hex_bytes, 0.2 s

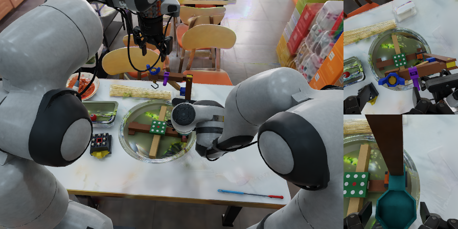R 58 825 596, 6 87 49, 99 2 -16, 80. L -66 505 684, -1 100 6, 90 3 -44, 74. Camera 952, 0 78 63, 100 0 0

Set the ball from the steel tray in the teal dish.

7FA8017608008008001A58008008008008008002B3
